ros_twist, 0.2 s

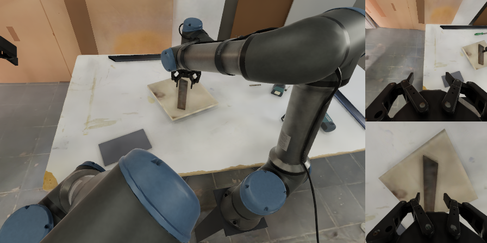R 581 -191 104, 1 1 -100, -24 -97 -1, 68. L 374 375 411, 46 1 -89, 3 -100 1, 88. Camera -116 7 748, 58 -18 -79, -18 -98 9

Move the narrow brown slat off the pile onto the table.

right_twist: {linear: {x: 0.021, y: 0.018, z: -0.044}, angular: {x: 0.00, y: 0.00, z: 0.00}}
right_gripper: {position: 0.068}
left_twist: {linear: {x: 0.000, y: 0.000, z: 0.000}, angular: {x: 0.00, y: 0.00, z: 0.00}}
left_gripper: {position: 0.088}
